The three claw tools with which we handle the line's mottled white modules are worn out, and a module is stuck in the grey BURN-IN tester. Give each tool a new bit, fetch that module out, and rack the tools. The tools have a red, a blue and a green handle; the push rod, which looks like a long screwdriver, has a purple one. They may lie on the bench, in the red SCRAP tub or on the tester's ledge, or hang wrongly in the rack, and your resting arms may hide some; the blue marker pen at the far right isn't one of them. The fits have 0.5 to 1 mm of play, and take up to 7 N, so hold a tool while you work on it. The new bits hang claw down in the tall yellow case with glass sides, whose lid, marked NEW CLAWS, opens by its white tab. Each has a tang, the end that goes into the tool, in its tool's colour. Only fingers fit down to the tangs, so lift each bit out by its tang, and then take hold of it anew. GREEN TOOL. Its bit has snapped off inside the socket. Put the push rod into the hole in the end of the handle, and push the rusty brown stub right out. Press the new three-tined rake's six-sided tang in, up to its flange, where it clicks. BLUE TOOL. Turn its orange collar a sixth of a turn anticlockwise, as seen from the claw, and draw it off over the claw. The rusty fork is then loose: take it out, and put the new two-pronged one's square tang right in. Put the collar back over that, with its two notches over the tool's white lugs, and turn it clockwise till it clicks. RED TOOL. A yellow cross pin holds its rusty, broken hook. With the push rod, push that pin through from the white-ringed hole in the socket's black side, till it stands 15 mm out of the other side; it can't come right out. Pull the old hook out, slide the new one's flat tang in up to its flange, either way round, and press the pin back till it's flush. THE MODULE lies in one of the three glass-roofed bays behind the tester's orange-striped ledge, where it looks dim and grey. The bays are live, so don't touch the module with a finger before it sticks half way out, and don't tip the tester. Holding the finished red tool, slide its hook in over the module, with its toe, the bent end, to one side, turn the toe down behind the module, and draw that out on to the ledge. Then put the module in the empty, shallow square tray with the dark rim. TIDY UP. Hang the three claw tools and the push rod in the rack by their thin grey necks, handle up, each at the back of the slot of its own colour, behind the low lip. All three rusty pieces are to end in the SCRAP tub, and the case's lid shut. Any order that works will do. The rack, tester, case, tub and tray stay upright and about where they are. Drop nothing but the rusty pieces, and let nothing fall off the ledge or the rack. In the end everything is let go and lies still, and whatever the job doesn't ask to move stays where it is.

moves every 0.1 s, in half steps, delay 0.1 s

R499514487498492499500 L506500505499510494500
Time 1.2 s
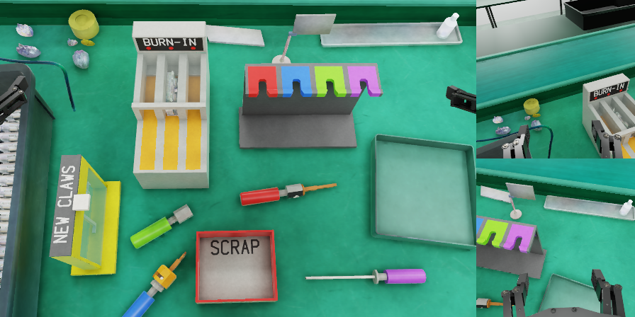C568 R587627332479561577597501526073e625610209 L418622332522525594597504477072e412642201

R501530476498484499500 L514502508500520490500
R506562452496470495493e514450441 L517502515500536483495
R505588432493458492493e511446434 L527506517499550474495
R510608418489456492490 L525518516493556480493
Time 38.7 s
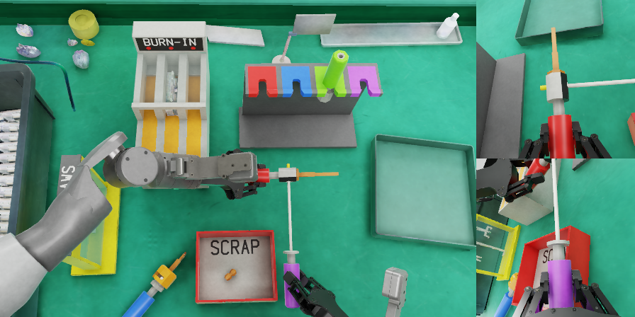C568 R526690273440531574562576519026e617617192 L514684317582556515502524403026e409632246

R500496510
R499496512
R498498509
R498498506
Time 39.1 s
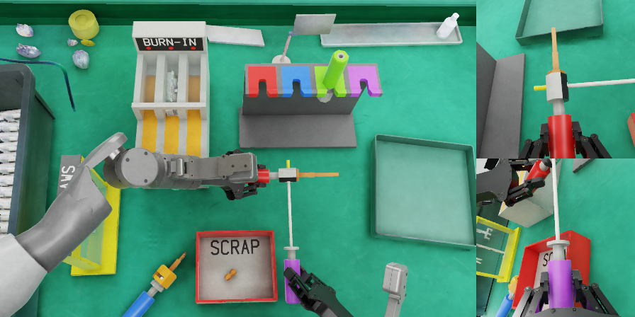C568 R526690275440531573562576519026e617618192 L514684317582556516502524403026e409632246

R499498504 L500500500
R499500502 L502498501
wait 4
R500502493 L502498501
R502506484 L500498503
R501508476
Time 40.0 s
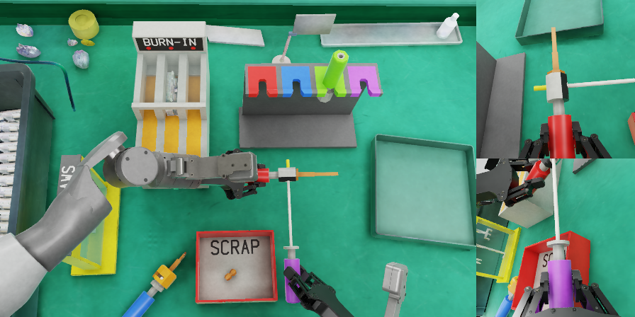C568 R526690275440530574562576520026e617618192 L514684317582556515502523403026e409632246

R497508473 L499498504
R496510472 L497498508
R495510476 L497496508
R494510478 L498496506
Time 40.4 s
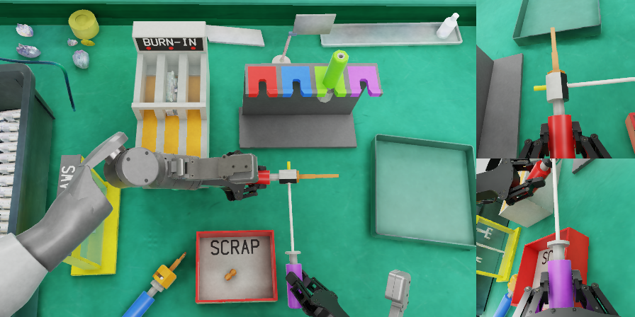C568 R527690273441530575563575520026e617617191 L514684317582556514501523403026e409632246

R495510476 L498498506
R496510472 L499498504
R496510472
R494510478
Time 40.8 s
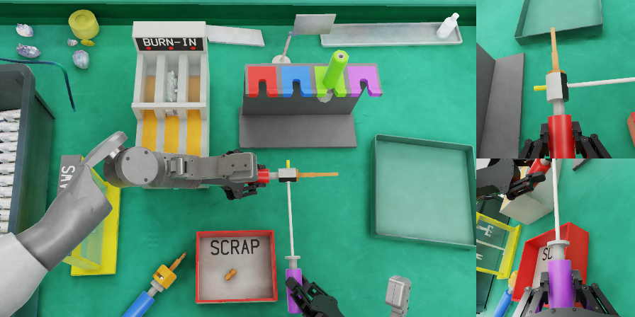C568 R526690270440529575562575521026e617617190 L514684317582556515502523403026e409632246

R497510483
R498510486
R499510487
R499510487
R499510487
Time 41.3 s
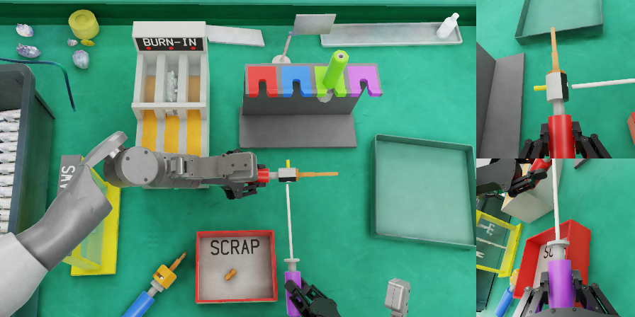C568 R526691269440529574562576520026e617617190 L514684317582556515502523403026e409632246

R500508490
R499506494
R500504497
hold
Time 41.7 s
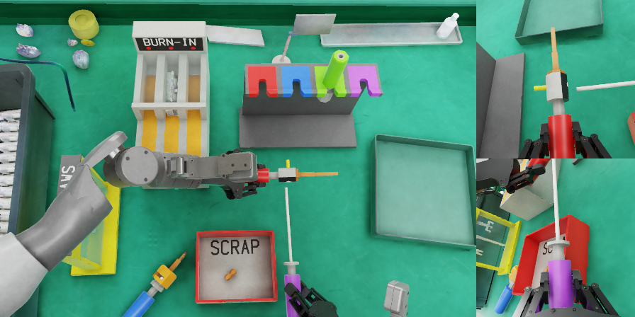C568 R526692268440530574562576520026e617617190 L514684317582556515502523403026e409631246

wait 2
R502496501508494499490 L493484510506506499490
R505492504517486497490 L487468521511514498490
R513484512535474493490 L470444537524528498490
R519478519549466491490 L457430548534538498490
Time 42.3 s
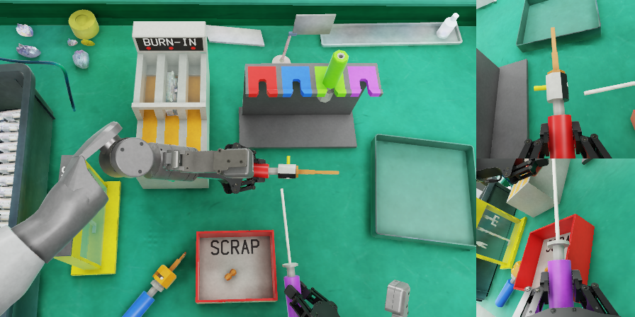C568 R526690267434524571561573532026e617617191 L513679319584554511494529405026e409630248

R525480526553462489490 L449436542540542497490
R524480528553462489490 L447450525541544495490
R525478533554462487490 L446476500540546497490
R524478535553462485490 L446492485541546498490
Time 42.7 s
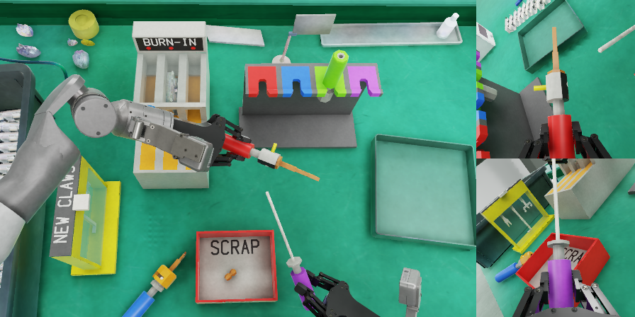C568 R529685270416505554549550571026e618619198 L504667324587549497466556424026e408623255

R523476539552462483490 L449518458541546498490
R522476538552462483490 L449536438538546498490
R522474544553464482490 L453556416534544498490
R521474545553466479490 L457568406532540496490
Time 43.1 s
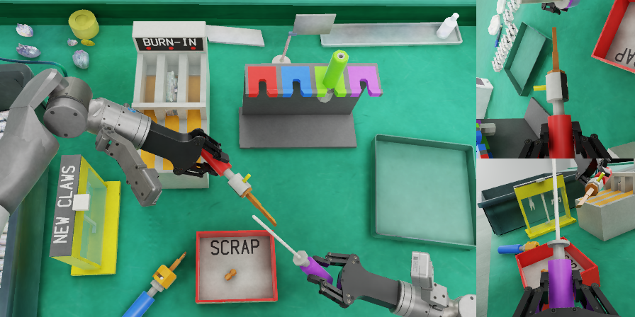C568 R533681275404500527527514595026e618622208 L494670314584551482446575461026e405621255

R520472547552466476490 L470562409530536497490
R521472545552466473490 L474558404533540499490e450434503
R523472549552466473490 L490532413546544502490e460452493
R522470551553468472490 L505508422555548503490e463464486
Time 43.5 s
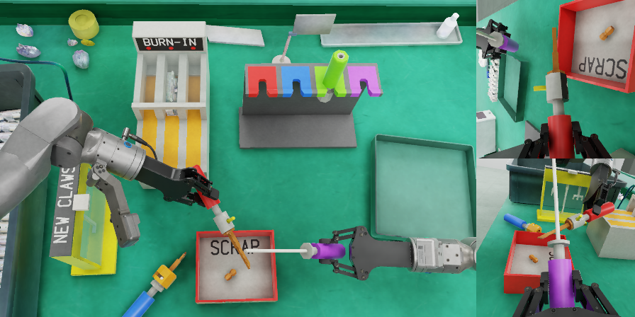C568 R537678281401513503499475597026e618621219 L490680302580555477442580489026e399616252

R521470555553470469490 L527478440559546501490e471470486
R521468553551470468490 L538462461558540498490
R520466554551472468490 L536464467556536499490
R519466556552474466490 L532468466553534499490
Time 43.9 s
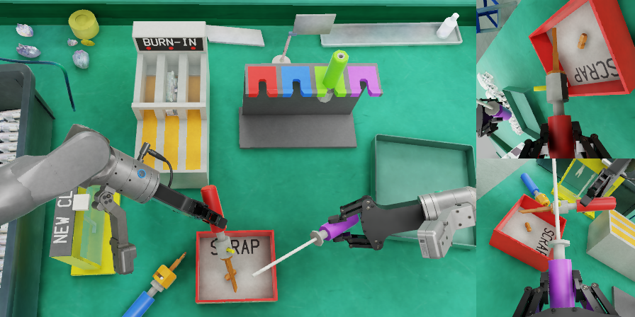C568 R542674290408538489469447579026e619618227 L495678292572566480444573540026e394611250

R517466557552476463490e513466529 L528472456551536495490e479470492
R516466559552478463490e514464528 L523478448551538495490e478468489
R517468557551480461490 L518482441548538498490
R516468556550482462490 L519480440548538496490
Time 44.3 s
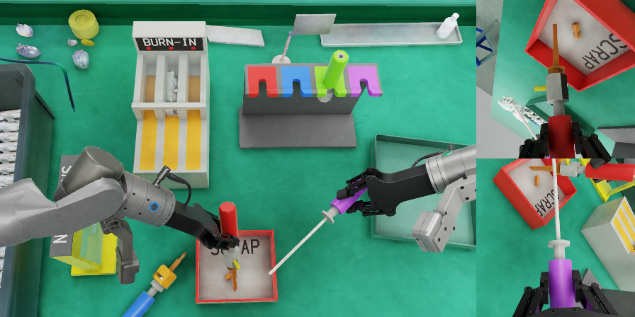C568 R547670302428569495436437545026e621612233 L500672284569572489464546581026e390606247

R515464561551484461490 L516484445542534496490
R515466563551486461490 L513488448535530496490
R514464562551490461490 L510492465524520498490
R511466563551492461490e502492507 L506496475513512499490
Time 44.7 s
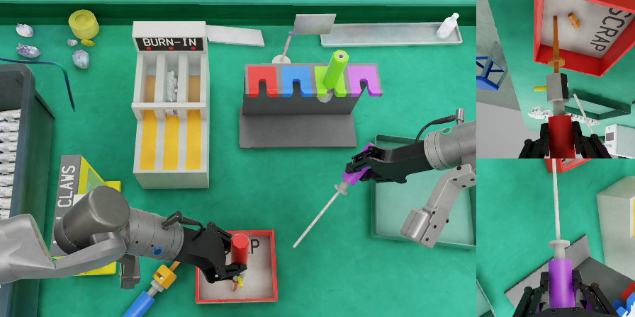C568 R552665314449585514417448520026e621611234 L503670275569573494483524596026e387603245

R508466563551494461490e500496507 L501498488506506499490
R513470564551496461490 L499500494
R508470563550498462490 L498484509
R507474562550500462490 L498468516
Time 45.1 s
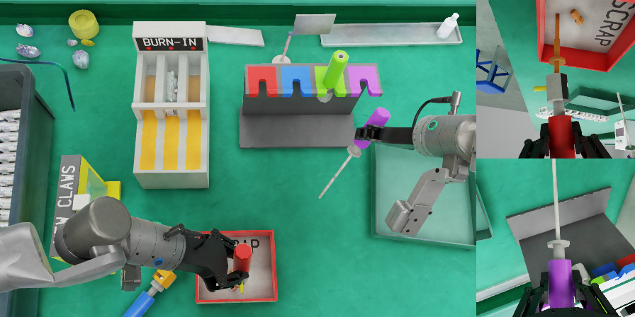C568 R557659330480584551403476500026e620612236 L504668273568573494487520597026e387602245

R506478556545502466490 L499458524
R502482548539502471490 L501458523
R501488533527500480490 L501474516
R497496518515500489490 L501492506
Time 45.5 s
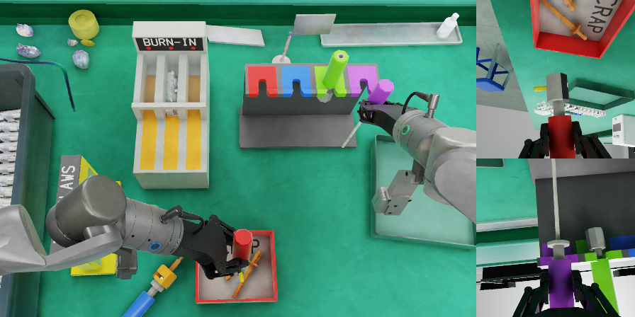C568 R560654340497569572400497498026e618615237 L504661277568573495486520597026e387600246

R498498509508500496490
R496500502
hold
hold
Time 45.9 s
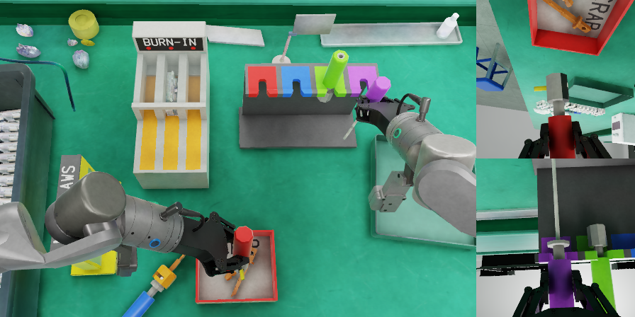C568 R559654342499566575400500498026e617616237 L504661278569573495487520597026e387600246

hold
hold
hold
hold
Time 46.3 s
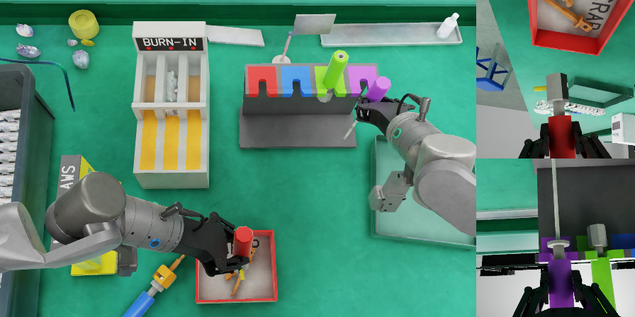C568 R559654342499566575400500498026e617616238 L504661278569573495487520597026e387600246

R502492501494502501490
R500484503490504500490
R499482519
R497490530
R501498533
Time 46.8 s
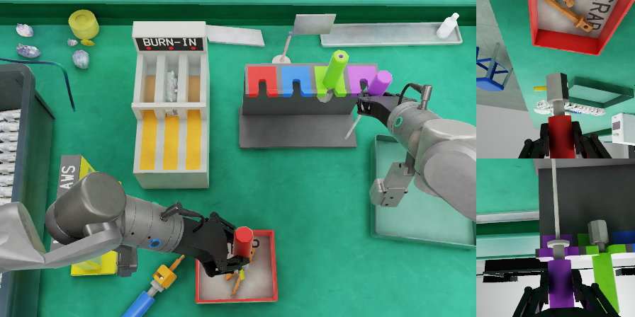C568 R560652344500569572400500500026e615617241 L504661278569573495487520597026e387600246

R499500532
R499500532
R500500530
R499496519
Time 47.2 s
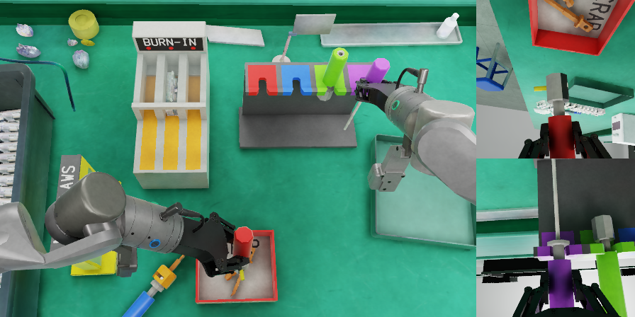C568 R559653351500569572400500500026e612618245 L504661278569573495487520597026e387600246

R500494517
R500496517
R500496517
R500494510
